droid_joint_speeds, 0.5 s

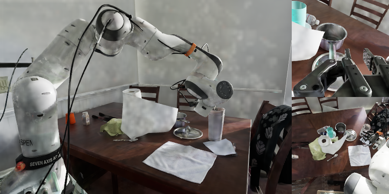R joints -6 42 -29 -94 96 103 42, 737 -167 240, 63 68 -38, 77 -62 18, 25. Camera -118 -631 478, 68 70 -20, 71 -70 -3

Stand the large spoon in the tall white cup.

[0.46, -0.59, -0.08, -0.72, -0.61, 0.56, -0.34, 0.70]
